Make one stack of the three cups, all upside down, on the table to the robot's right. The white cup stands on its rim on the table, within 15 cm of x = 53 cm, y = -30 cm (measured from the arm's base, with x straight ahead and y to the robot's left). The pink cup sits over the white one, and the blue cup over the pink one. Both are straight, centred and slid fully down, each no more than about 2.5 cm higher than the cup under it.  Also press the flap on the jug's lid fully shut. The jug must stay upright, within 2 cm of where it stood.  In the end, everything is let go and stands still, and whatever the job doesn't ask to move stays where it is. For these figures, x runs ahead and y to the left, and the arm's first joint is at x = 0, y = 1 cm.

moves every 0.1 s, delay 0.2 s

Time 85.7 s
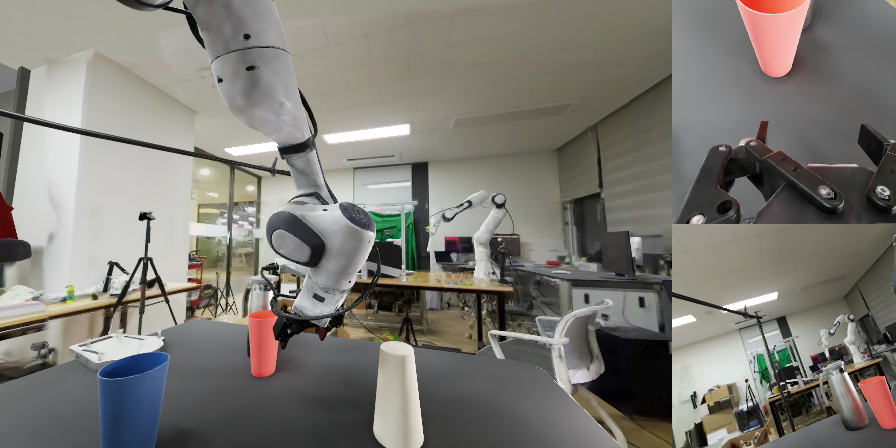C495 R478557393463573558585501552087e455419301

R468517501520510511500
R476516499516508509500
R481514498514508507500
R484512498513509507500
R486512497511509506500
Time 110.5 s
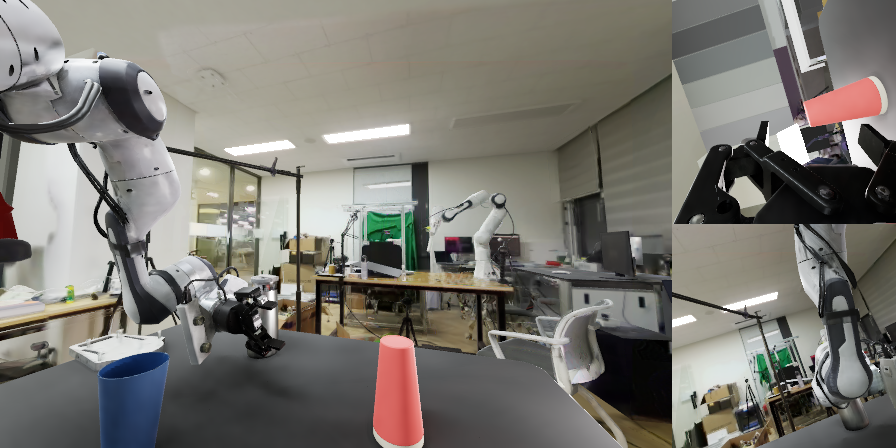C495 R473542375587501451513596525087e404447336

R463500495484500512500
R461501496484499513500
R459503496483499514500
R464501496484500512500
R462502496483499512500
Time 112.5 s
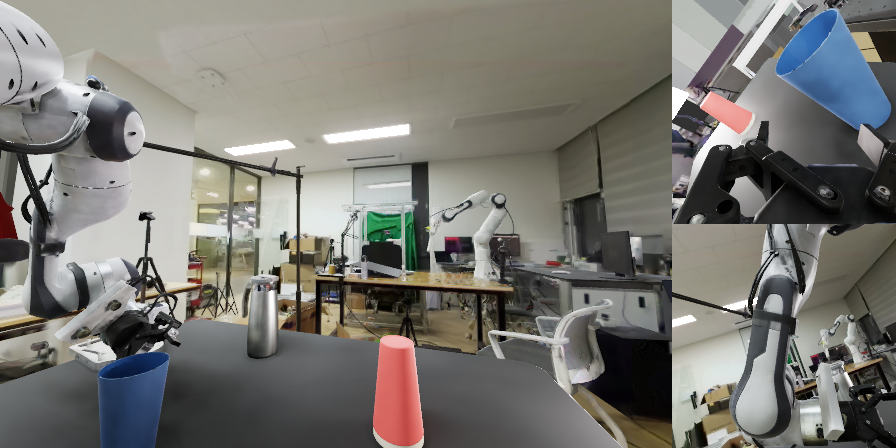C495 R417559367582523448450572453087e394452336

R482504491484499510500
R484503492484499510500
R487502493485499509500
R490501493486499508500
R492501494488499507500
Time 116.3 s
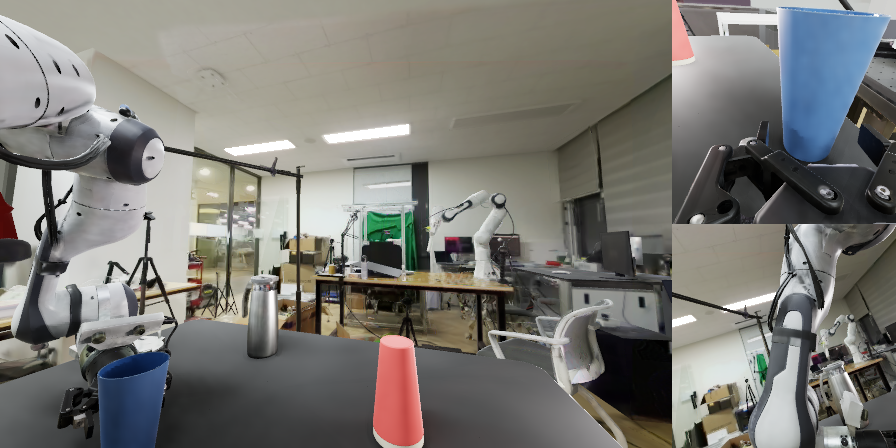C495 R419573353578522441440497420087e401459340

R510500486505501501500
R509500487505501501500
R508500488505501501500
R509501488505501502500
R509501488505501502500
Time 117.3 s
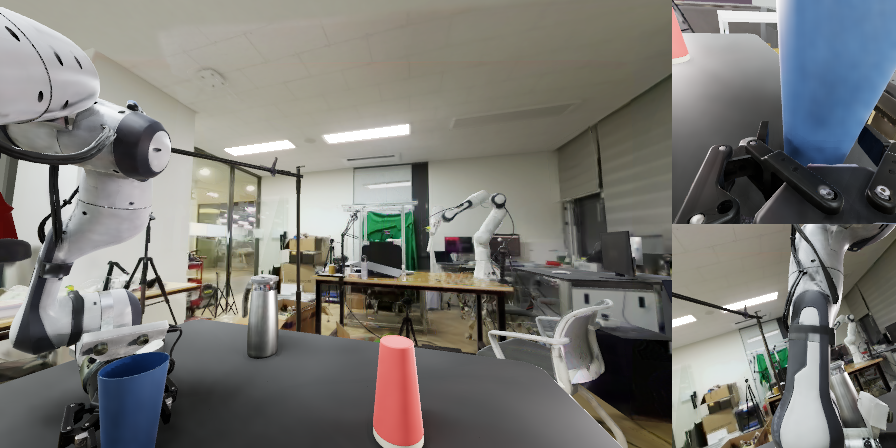C495 R425575349578523442441497419087e404457340

R503500491504501501500
R503500491504501501500
R503500491504501501500
R503499492503501501500
R502498494
R500497496
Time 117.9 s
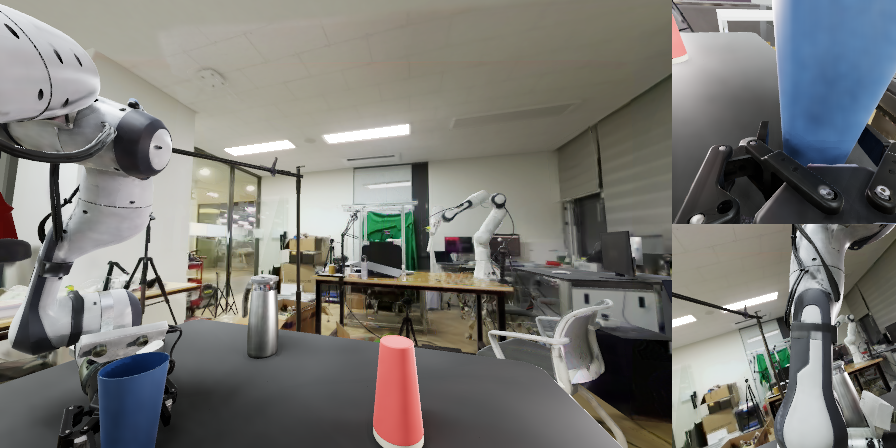C495 R425576348578524442441499420087e405456340

R498498498
R497499499
R497501500
R498502501
hold
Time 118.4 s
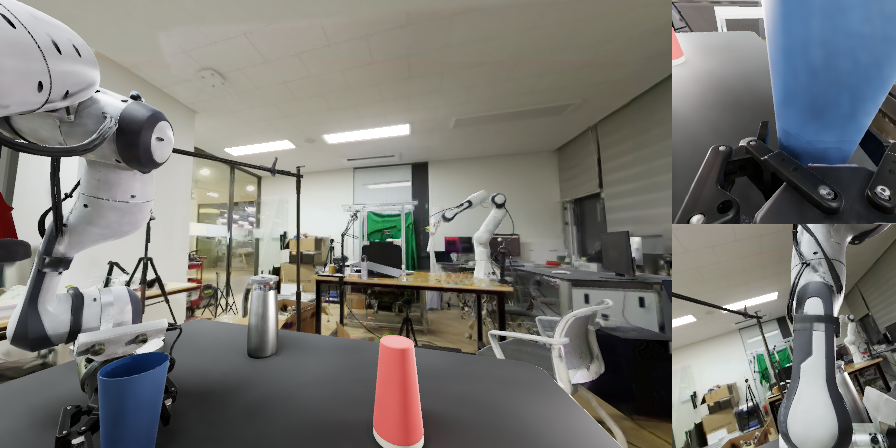C495 R426575346578526442440500420087e406453339

hold
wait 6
R500502501500500500460
R500501501500500500460
R500501501500500500460
R500500500500500500460
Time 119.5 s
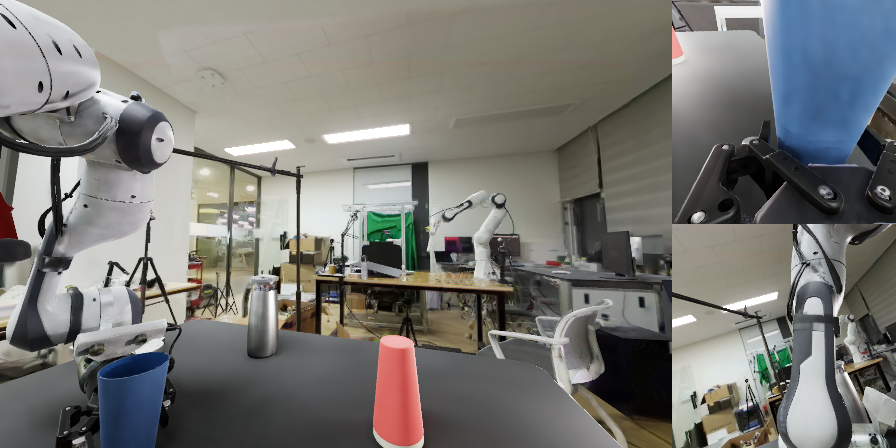C495 R426575346578526442440500420079e406453339

R500500500500500500460
R500500500500500500460
R500500500500500500460
hold
hold
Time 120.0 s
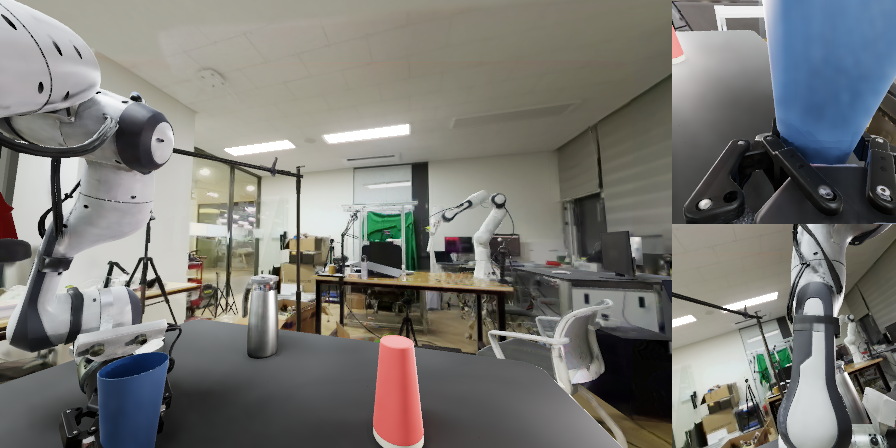C495 R426575346578526442440500420066e406453339

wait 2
R500495500
R500490500
R500479500
R500468500
R500469500
R501474498
R502480495
R503485492
R503487491
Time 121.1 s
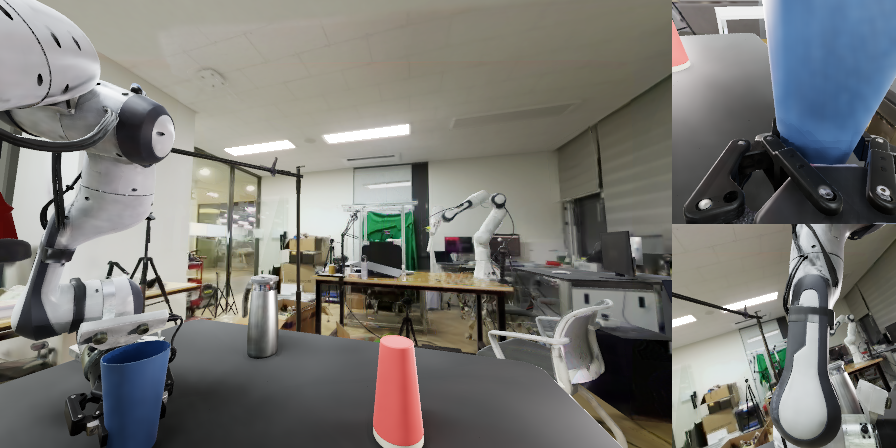C495 R425570349577527443440501420066e406450338

R502489493
R501491496
R499494498
R498498499
R498500499
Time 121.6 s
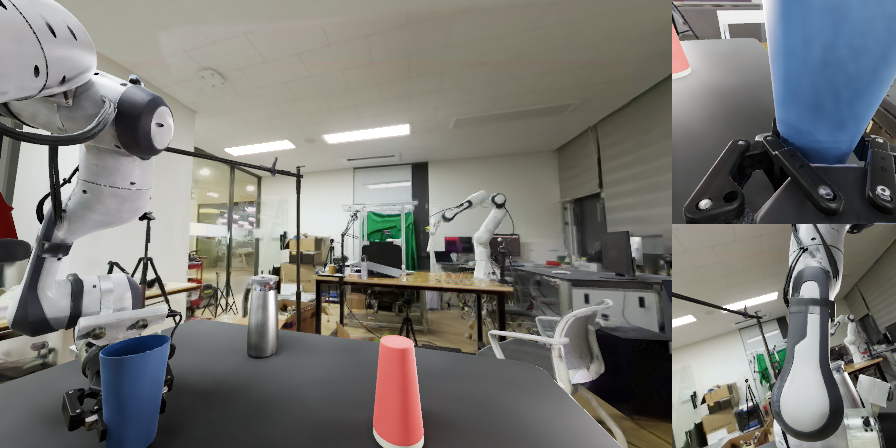C495 R426567347578525443441500419066e407448337

R498502499
R499503499
R499503500
R500503501
R500503501
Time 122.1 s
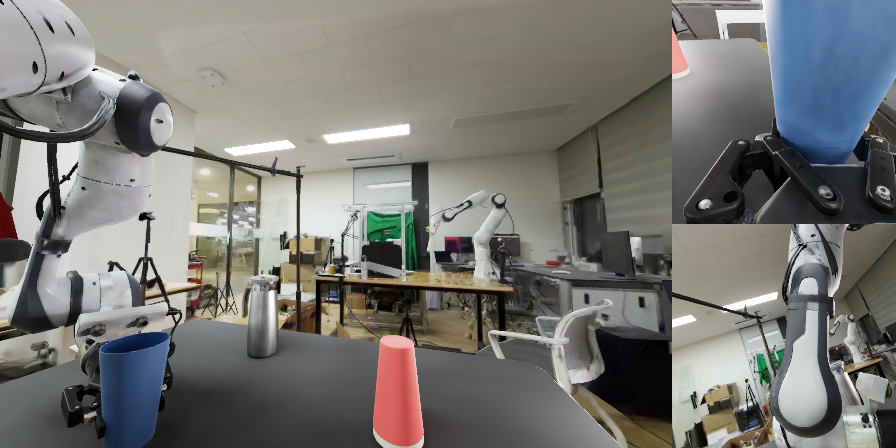C495 R426567346578526442441500420066e407446336

R500503501
R500503501
R500503501
R503492502505500495490
R507482503511500490490
R512473504516500485490
R517464504519499481490
R522460504520498480490
R527459504521498479490
R532460505521497478490
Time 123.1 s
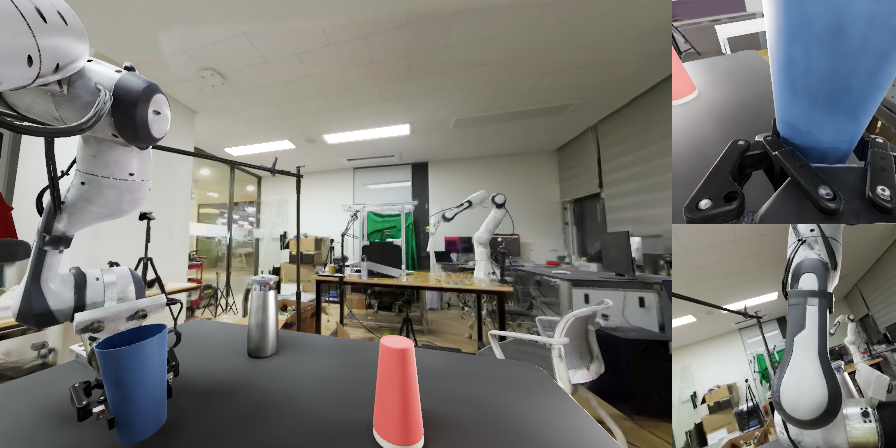C495 R429562347579523443439517423066e406444335

R536461506522496478490
R539463507522496478490
R540463507522496477490
R541463507522496477490
R542464508522496477490
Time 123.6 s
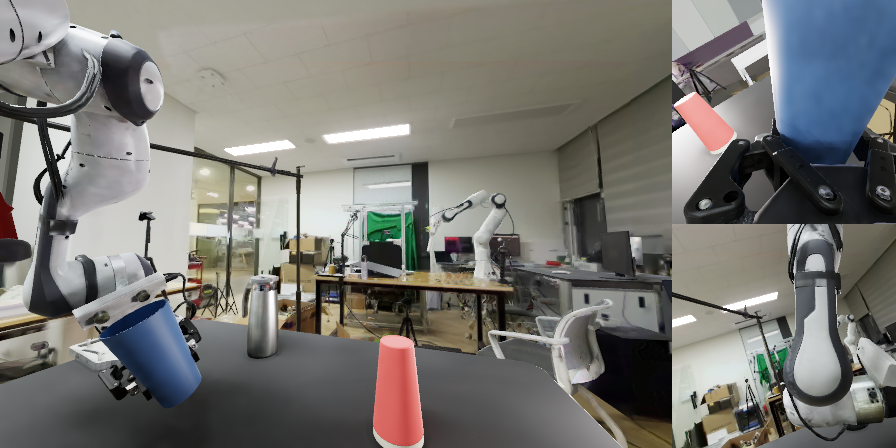C495 R440551349583517446445548432066e406436330

R543465508522495477490
R543465508522495478490
R531473506516495483490
R531473507516495483490
R533472508517495482490
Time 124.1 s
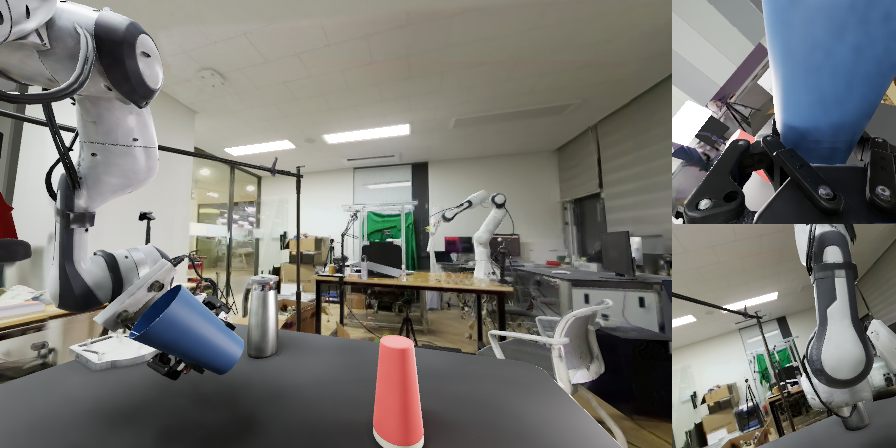C495 R455541351585509449461575447066e408432327

R527476508514495485490
R531475508515496484490
R534473509517496482490
R528477508514496485490
R531476508515496484490
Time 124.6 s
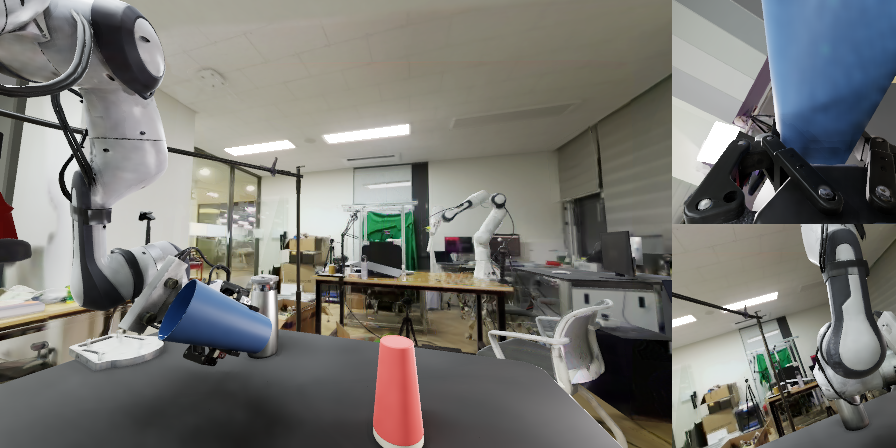C495 R466535352586502449475589461066e409430326

R535474509517495482490
R528478508514495485490
R532477508515496484490
R535476510517496483490
R529479510514496486490
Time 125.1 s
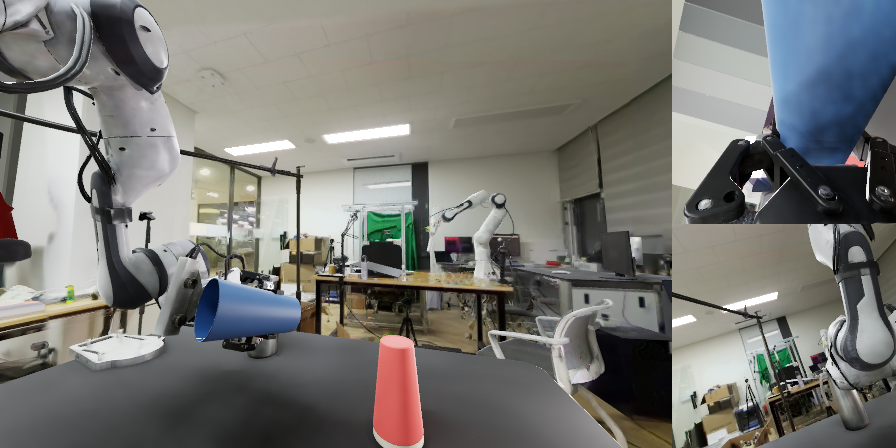C495 R479528354586495449493597479066e412430326

R532478511515496485490
R536477513517496483490
R529481512514496486490
R533481513515497484490
R536481514517497482490
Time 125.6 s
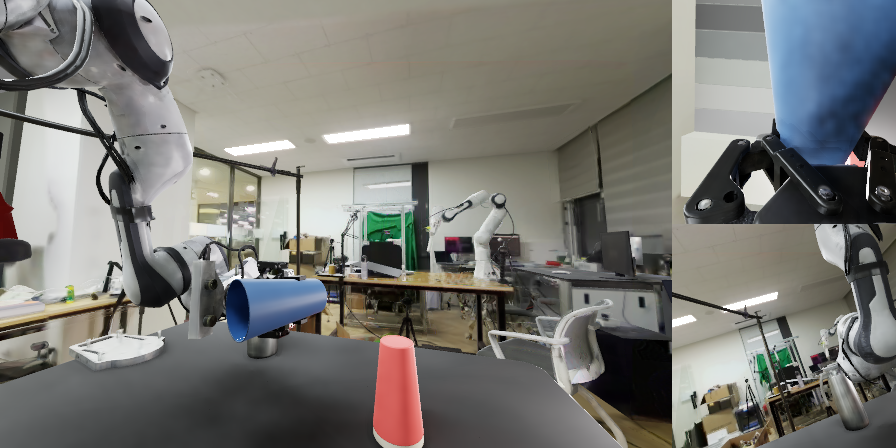C495 R490522355585490448509599495066e414430326

R541480516520496480490
R545481516520496478490
R545483517520496478490
R545486517520496477490
R543488518521496477490
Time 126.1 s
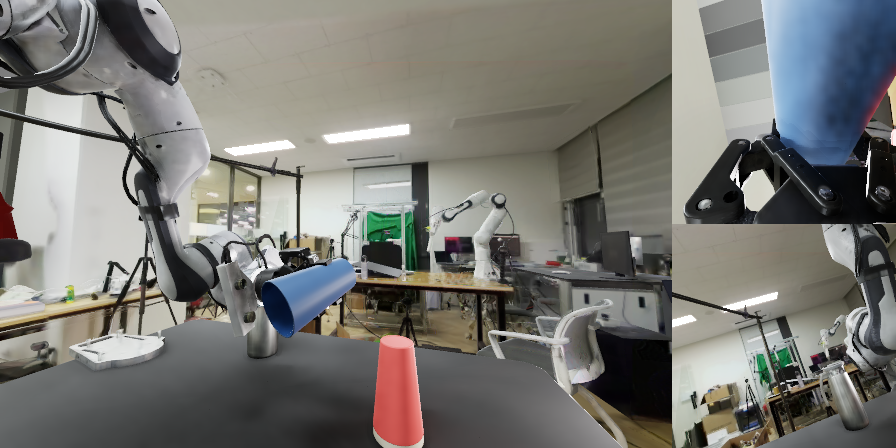C495 R503515356582485445528595516066e417431327

R541489519521496477490
R540491519520496477490
R538493519520496478490
R528496518514496483490
R525498518513495484490
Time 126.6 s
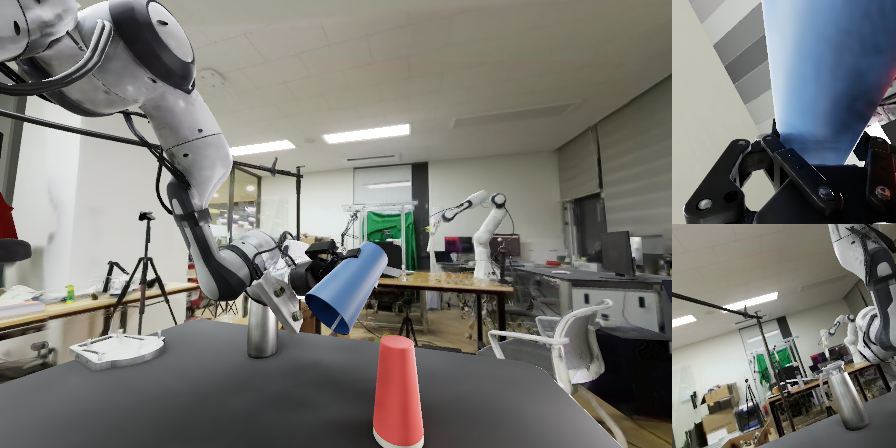C495 R518510357577480439551577538066e422435331

R522499517513495484490
R520499516512495485490
R520500515512496485490
R518502513511496486490
R516503512511497486490
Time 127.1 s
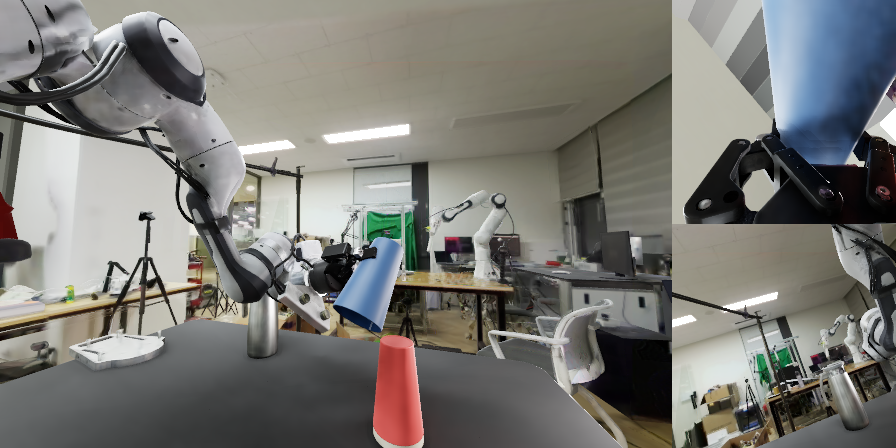C495 R526508359573477436564557552066e425441334

R514503511510497488490
R512505511511498487490
R510506510512498486490
R509507509513498485490
R506506508521495477490
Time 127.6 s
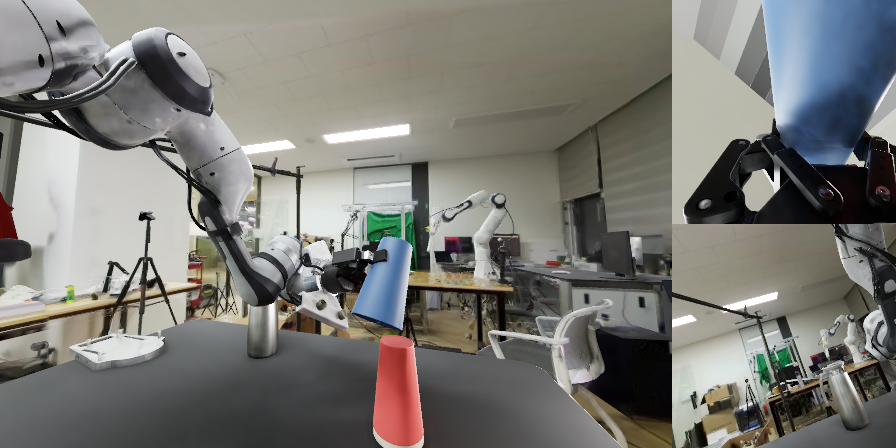C495 R530508361571476434569543559066e427444336

R503505507529491469490
R501504506523492475490
R499503506514494484490
R498502507507497491490
R498501507504498495490
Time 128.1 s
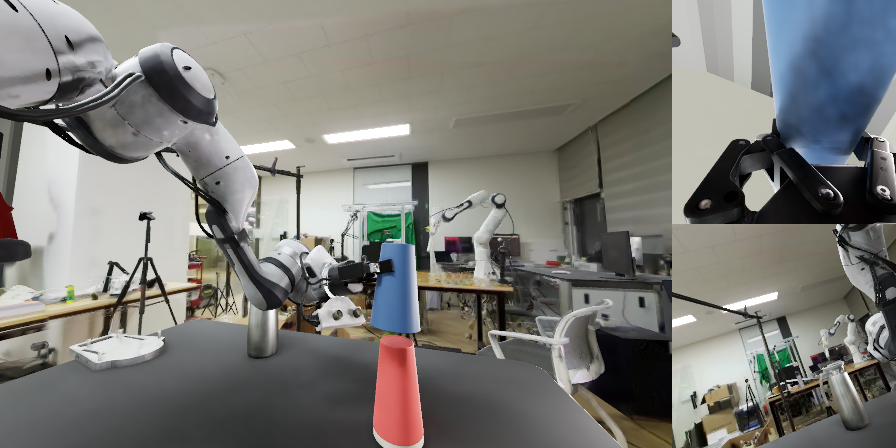C495 R533509361569475432571508570066e428448338

R498501507502498496490
R498501506501498497490
R498502505500499497490
R499501503
hold
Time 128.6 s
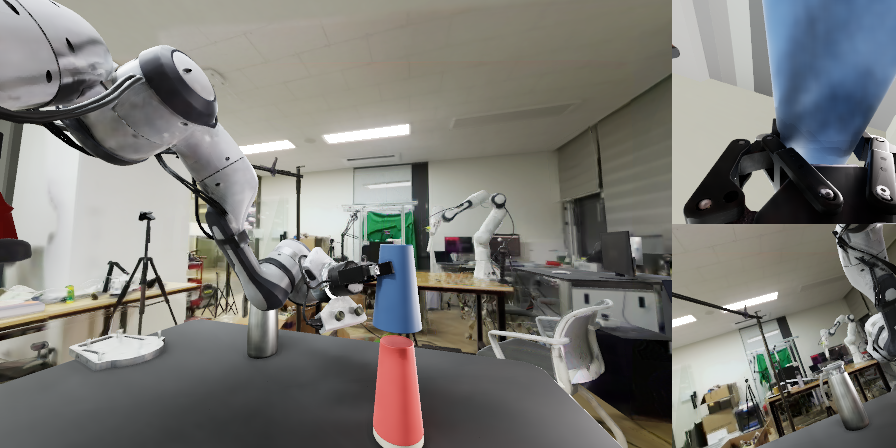C495 R533509362569475432570501571066e427449338

hold
hold
hold
hold
hold
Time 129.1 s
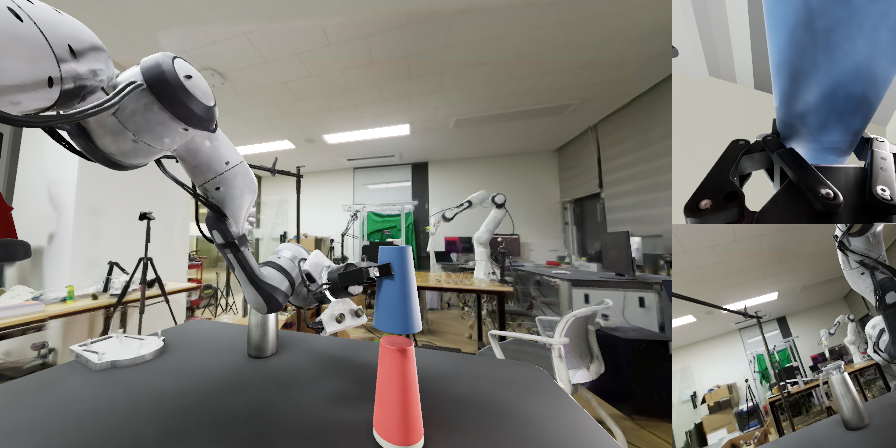C495 R533510363569474433570500571066e427451339

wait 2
R499505499
R499511499
R499523499
R499534499
R500545500501499501490
R502552501
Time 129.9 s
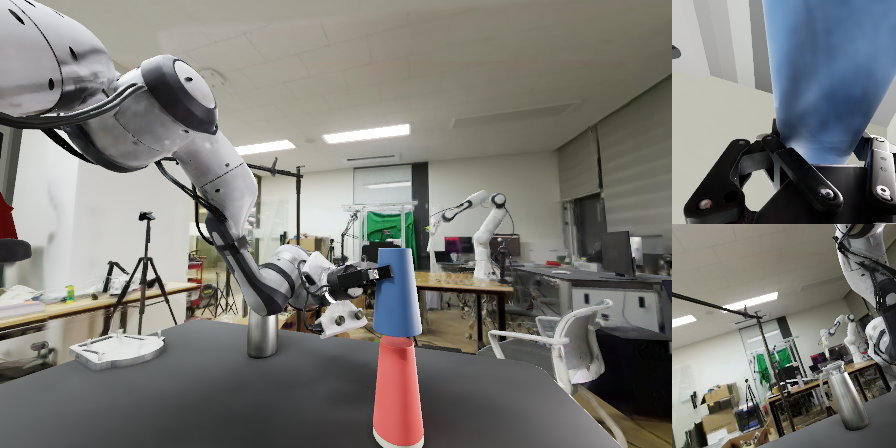C495 R532512362568473432570501571066e427452340

R504544502
R505545502
R506546502503500502490
R506540503503500502490
R506539503503500502490
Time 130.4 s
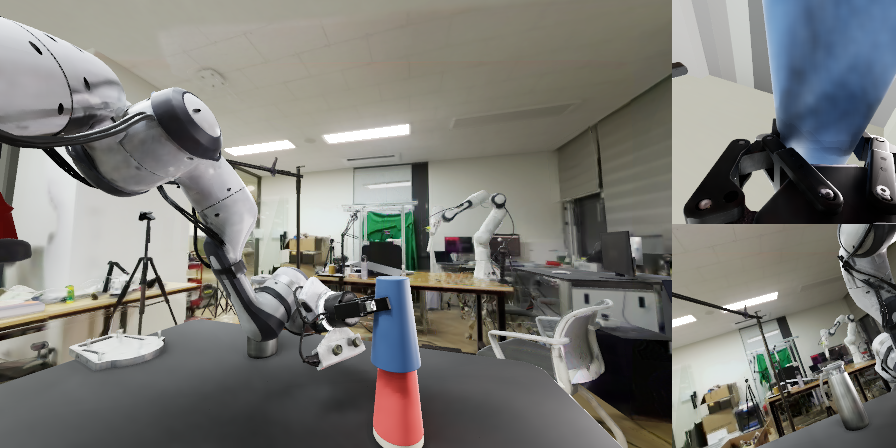C495 R531526362569472433570501571066e428462343

R505537502503500502490
R505535502503500502490
R505533502503500502490
R505529501503500502490
R504526501503500502490
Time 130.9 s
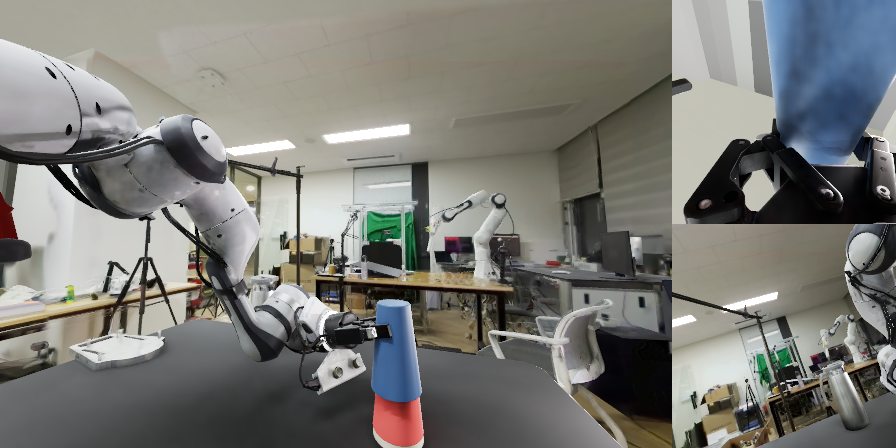C495 R531537362569473433570501571066e430471344

R504522501503500502490
R504518500503500502490
R504517500502500502490
R504517500502500502490
R503518499502500502490
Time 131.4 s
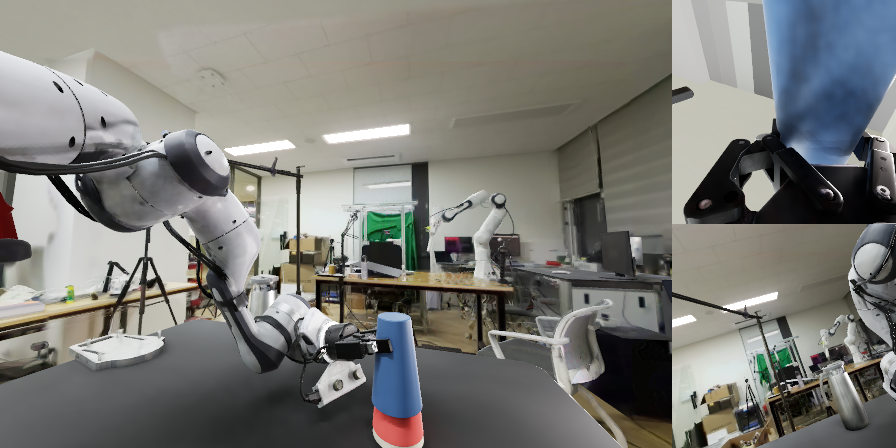C495 R532543362569473433570501572066e431476345

R503517499503500502490
R503515499503500502490
R503512499503501502490
R503511499502501502490
R503510499502501502490
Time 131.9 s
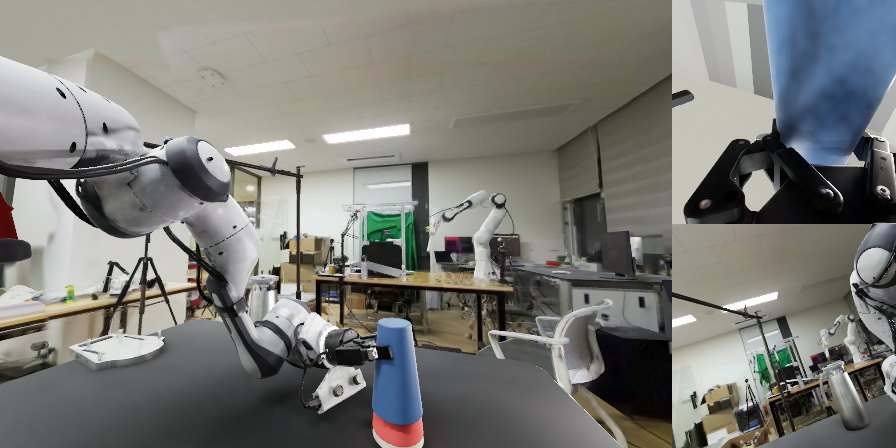C495 R532545362569473433570501572066e431478345

R503509499
R502507499
R502505499
R501502500
hold
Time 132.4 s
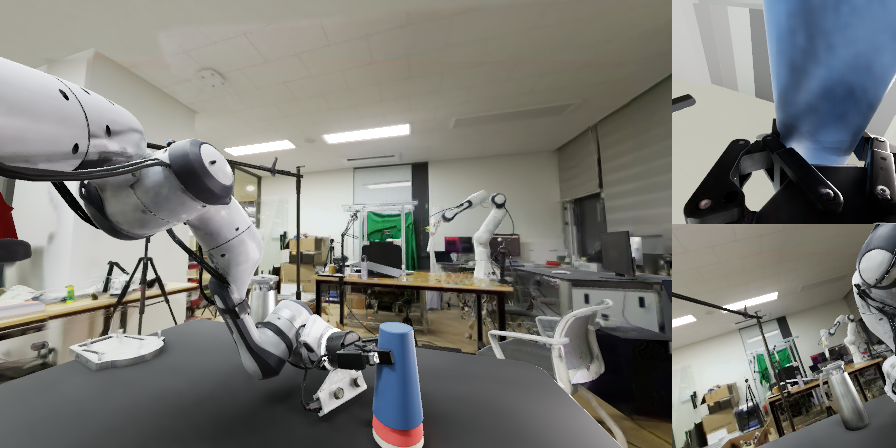C495 R532547362569475432570501571066e432479344

hold
hold
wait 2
R500500500500499500521
R500500500500499500521
R500500500500499500521
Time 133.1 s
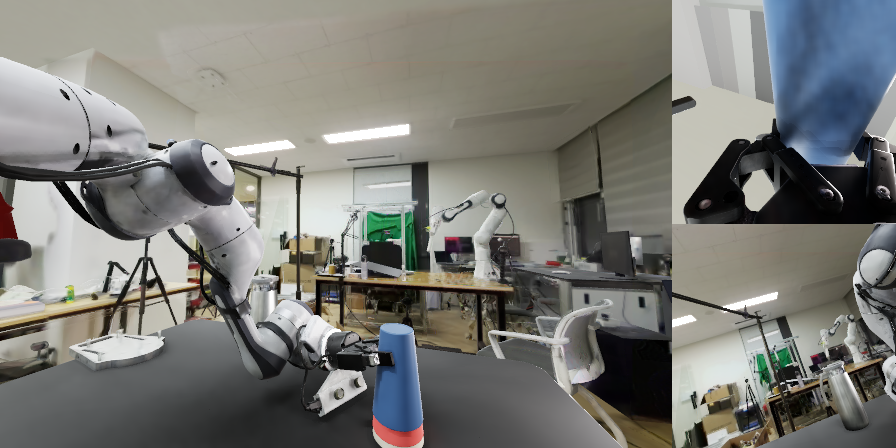C495 R532548362569476432570500571066e433479344

R500499499500499500514
R500499499500499500506
hold
hold
R499498499
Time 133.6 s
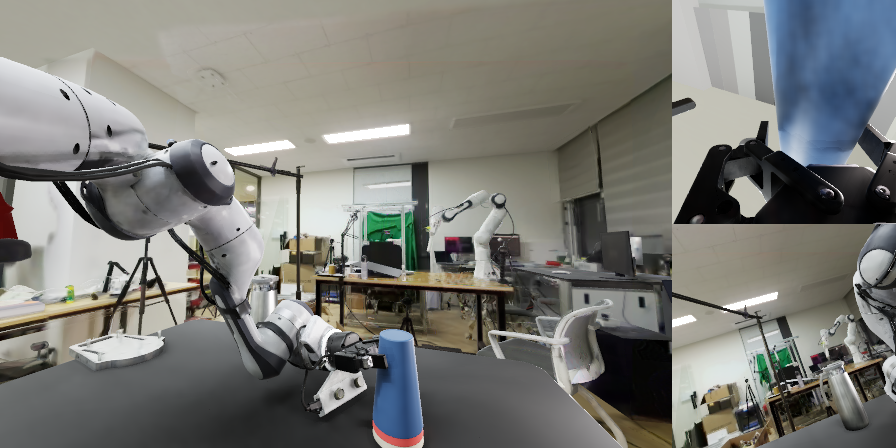C495 R533548362569476432570500571087e433479344

R499498500
R499497501
R500497501
R500497501
R500493500
R501490500
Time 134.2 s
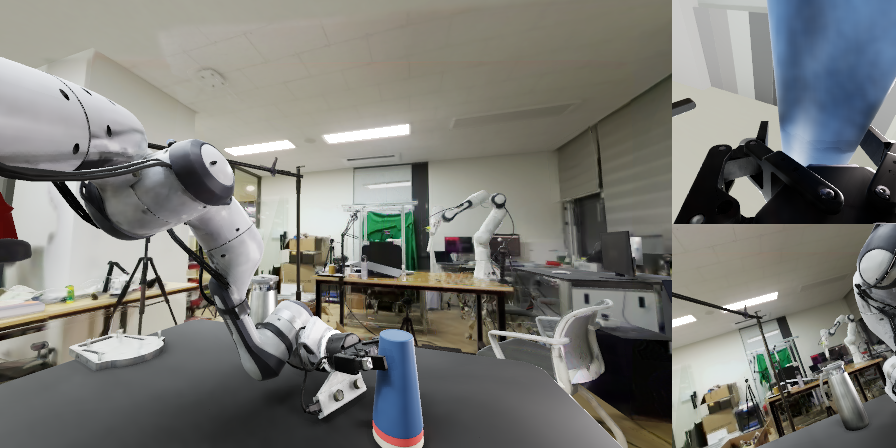C495 R532549362569476432570500572087e432479344

R499484503
R497479505
R491474511
R485472516
R482474518
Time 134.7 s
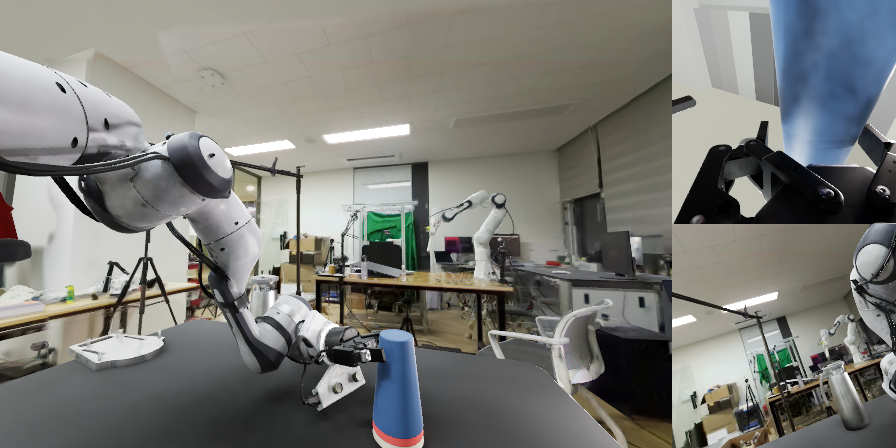C495 R531544363570477432570499572087e431475344

R482478517497501500500
R484483514496502501500
R487488510496502501500
R490492507496503501500
R492493507497503501500
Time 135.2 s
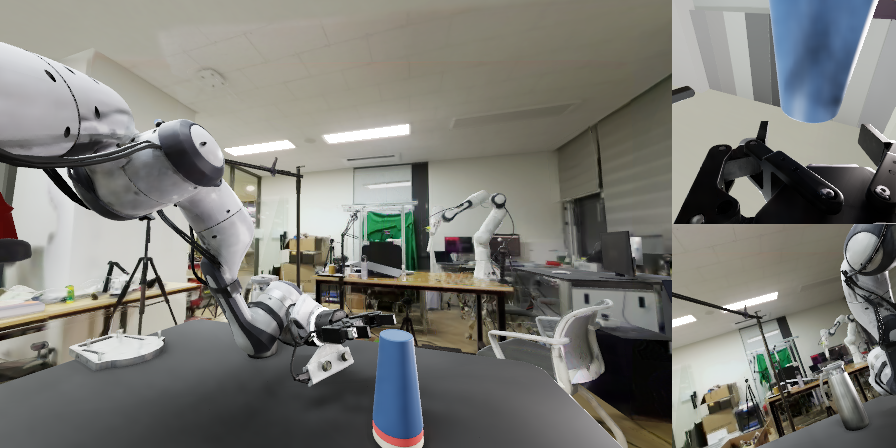C495 R525537369571477433568498573087e427471344

R492494507497503501500
R492494508498503501500
R491494509498503501500
R491494509498503501500
R492496507498503501500
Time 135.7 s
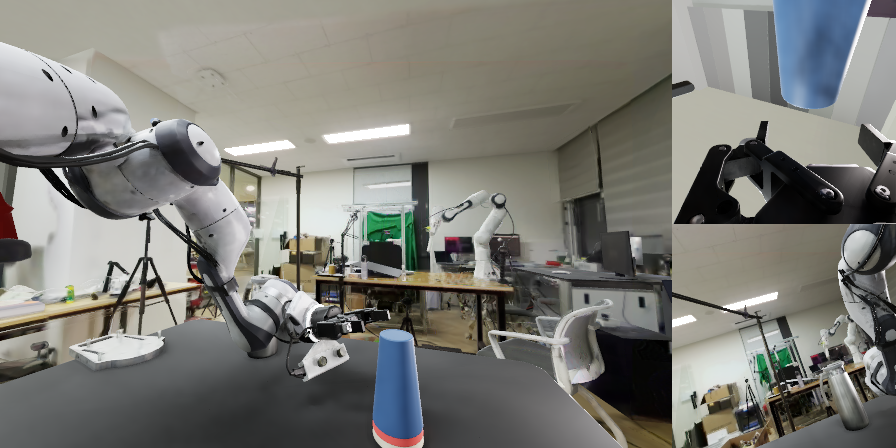C495 R523536371571477434568499573087e426471344

R494497504498504501500
R496498503498504501500
R496499502498504501500
R497499502498504501500
R497499502498504501500
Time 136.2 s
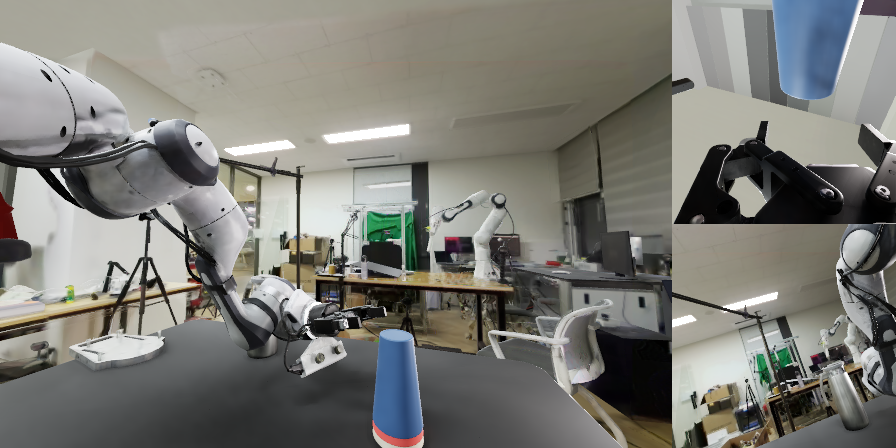C495 R522535373571476434568498574087e425471344

R498501502499503501500
R499504501
R500506499
R501505498
R501503499
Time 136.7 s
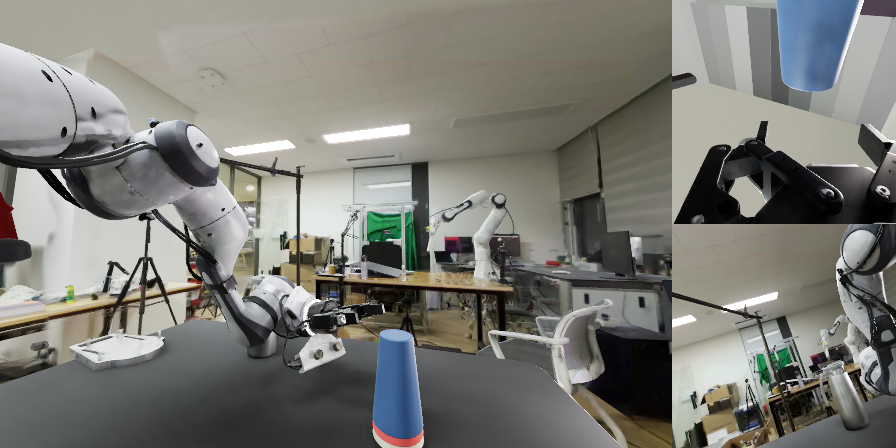C495 R521534373570476433569500572087e426471345

hold
hold
hold
hold
hold
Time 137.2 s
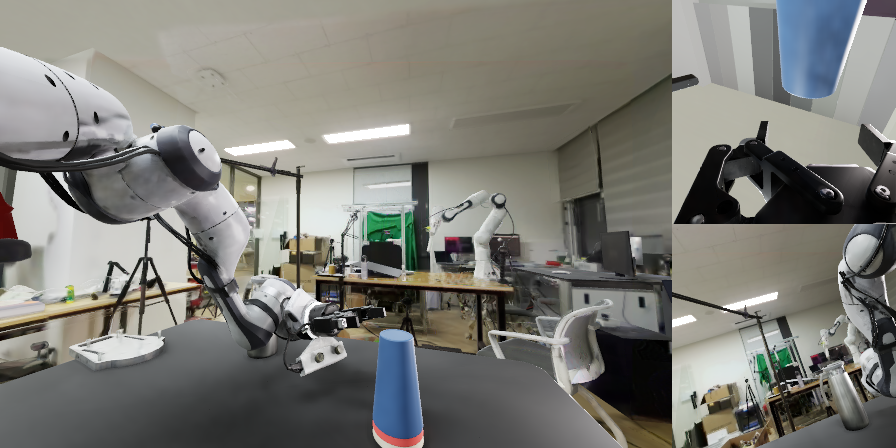C495 R522535373569476432570500571087e426473345

hold
hold
hold
hold
hold
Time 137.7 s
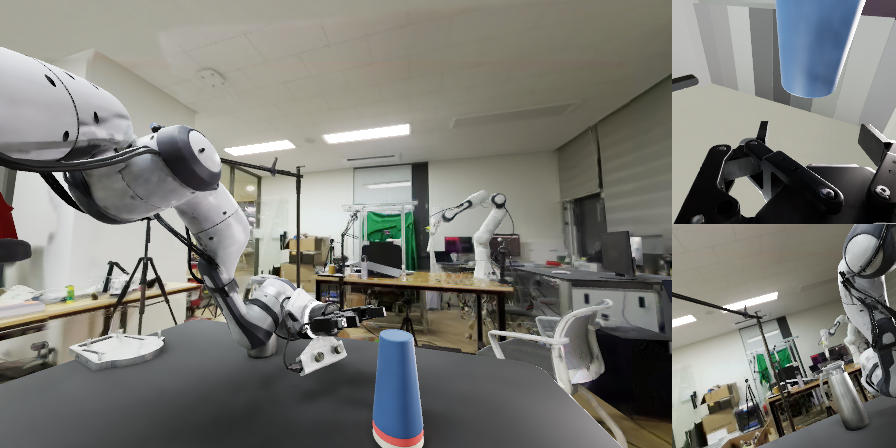C495 R521535373569476432570500572087e426473345

hold
hold
hold
hold
hold
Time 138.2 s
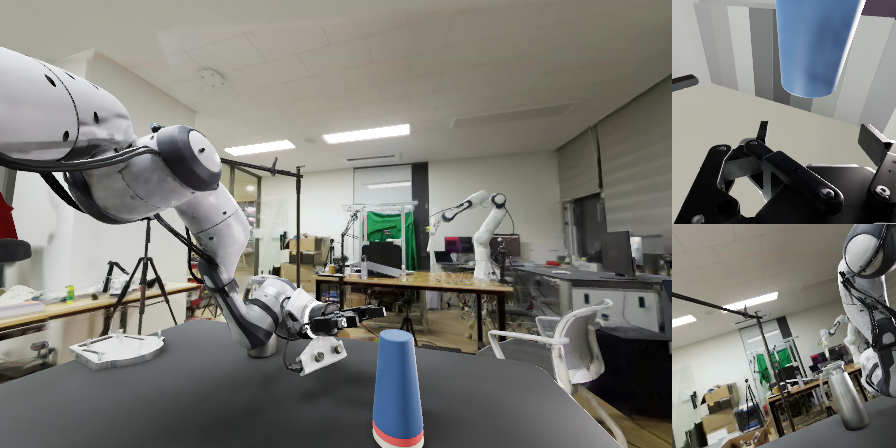C495 R521535373569476432570500572087e426473345

hold
hold
hold
hold
hold
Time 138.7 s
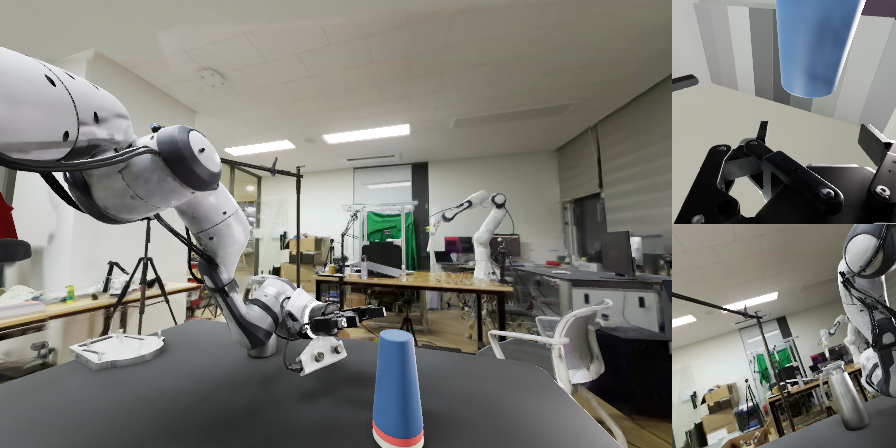C495 R521535373569476432570500572087e426473345

done
